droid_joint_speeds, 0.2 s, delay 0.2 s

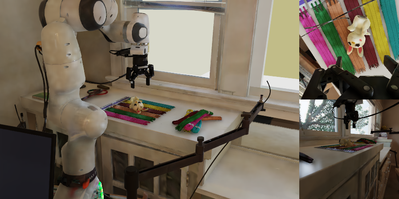R joints -24 -8 15 -122 2 115 119, 508 -76 129, 0 0 -100, 78 -62 0, 87. Camera -790 -459 513, 92 24 -32, 25 -97 1

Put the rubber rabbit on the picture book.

[0.00, 0.20, 0.09, -0.12, -0.06, 0.31, 0.58, 0.00]
